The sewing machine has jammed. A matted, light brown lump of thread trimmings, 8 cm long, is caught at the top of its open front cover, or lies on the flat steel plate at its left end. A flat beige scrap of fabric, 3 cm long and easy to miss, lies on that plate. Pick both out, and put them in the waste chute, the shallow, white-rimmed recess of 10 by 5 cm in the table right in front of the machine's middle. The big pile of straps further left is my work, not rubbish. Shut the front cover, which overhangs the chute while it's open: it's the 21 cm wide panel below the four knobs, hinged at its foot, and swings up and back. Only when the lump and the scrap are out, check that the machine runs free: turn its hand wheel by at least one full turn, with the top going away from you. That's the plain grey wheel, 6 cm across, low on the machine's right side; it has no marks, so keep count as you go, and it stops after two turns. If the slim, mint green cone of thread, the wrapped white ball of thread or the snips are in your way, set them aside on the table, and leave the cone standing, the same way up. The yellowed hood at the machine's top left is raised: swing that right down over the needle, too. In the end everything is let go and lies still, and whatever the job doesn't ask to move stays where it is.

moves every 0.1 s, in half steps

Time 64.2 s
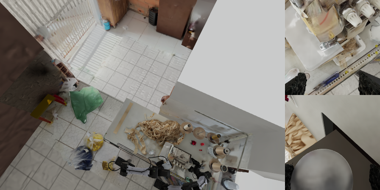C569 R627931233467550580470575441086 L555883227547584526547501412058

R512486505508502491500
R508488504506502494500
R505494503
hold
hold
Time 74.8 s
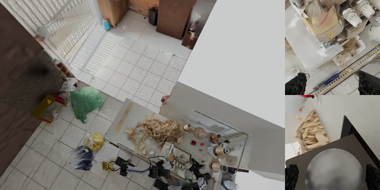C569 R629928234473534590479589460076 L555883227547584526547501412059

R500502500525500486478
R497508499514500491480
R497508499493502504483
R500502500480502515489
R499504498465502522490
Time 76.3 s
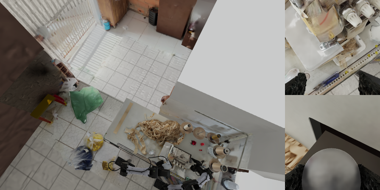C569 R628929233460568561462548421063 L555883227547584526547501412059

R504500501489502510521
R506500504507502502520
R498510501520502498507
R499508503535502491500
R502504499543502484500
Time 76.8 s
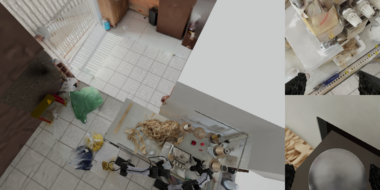C569 R629929234461563567463556426086 L555883227547584526547501412059

R509494501551502475500
R510488505553500470500
R509488508555500469500
R508490506555500469500
R508492504553500470493
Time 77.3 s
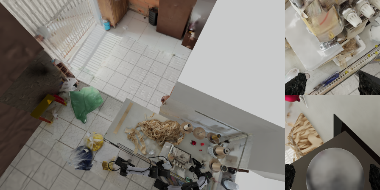C569 R629928234470545584472580447084 L555883227547584526547501412059

R507490502550500471493
R505494503542500474491
R503498501537500478495
R498506501523500486478
R497510499514500491480
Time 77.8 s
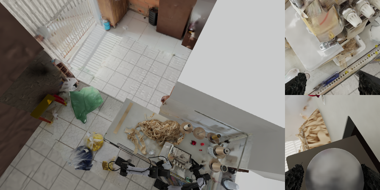C569 R629928234474532591483591463063 L555883227547584526547501412059

R497508499495500504483
R500502500480502515489
R500504500465502522490
R499504498452502528490
R501506496447502530490
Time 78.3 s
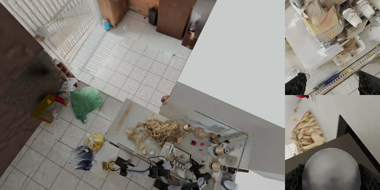C569 R628929233471542586477584451060 L555883227547584526547501412059

R501506496445504531490
R501506496443504531490
R501504496445504531490
R501504496449504529490
R501504496454502527490
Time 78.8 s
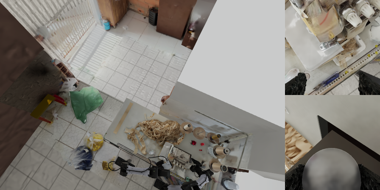C569 R628929233463563568465558427060 L555883227547584526547501412059

R503504495461502523490
R503504495468502519490
R504502499481502512521
R504502501490502508521
R506500504508502499520
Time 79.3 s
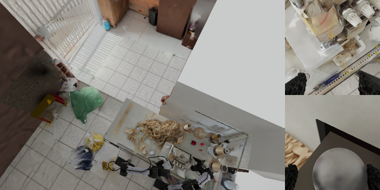C569 R630927234461569561463548421081 L555883227547584526547501412059

R499508503522502497507
R497506503535502491500
R503500501545502483500
R506496500545502477500
R504498501543500476500
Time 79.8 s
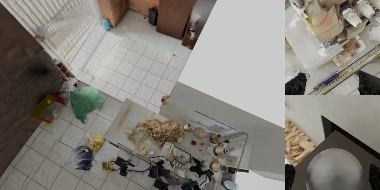C569 R629929233465558574465565432085 L555883227547584526547501412059

R498504501539500477500
R498504501530500482500
R503502501519500488500
R507498502511500490500
R504498501508500493500
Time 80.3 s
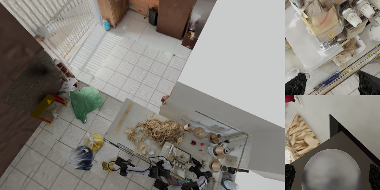C569 R628929234468550581471576442085 L555883227547584526547501412059

hold
hold
R499502496
hold
hold
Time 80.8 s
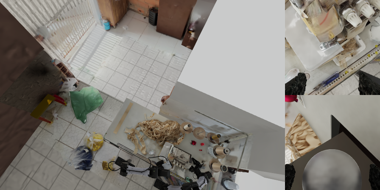C569 R629929234469548582472578444085 L555883227547584526547501412059

hold
R505492503515500493500
R512482505529500486500
R509484503538500481494
R508488504541500478494
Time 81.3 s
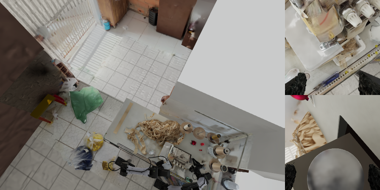C569 R629928233472540588476585454082 L555883227547584526547501412059

R501496504536498480491
R502500506532498481494
R502504506521498487478
R499512503511500494480
R501510504492500507483
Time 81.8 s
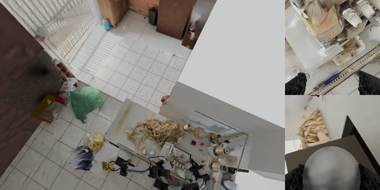C569 R628928233475531592484592464060 L555883227547584526547501412059

R502504506476500518489
R501506504462500525490
R503506501449500531490
R503508501443502533490
R502508499440502534490
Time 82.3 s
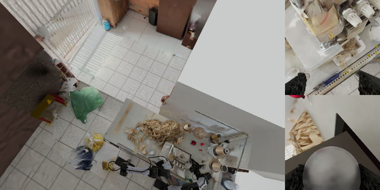C569 R628928233470546584475581447060 L555883227547584526547501412059

R502508499439504532490
R502508499439504532490
R502508499445504531490
R502508499450502529490
R504508499458502526490
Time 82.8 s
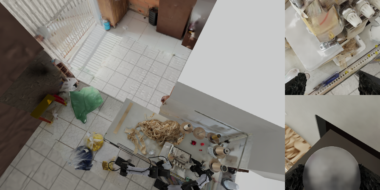C569 R628929233462565566464555425060 L555883227547584526547501412059

R504508499465502522490
R504506501478502516521
R504506505487502511521
R506504506507500502521
R500508506520500498507
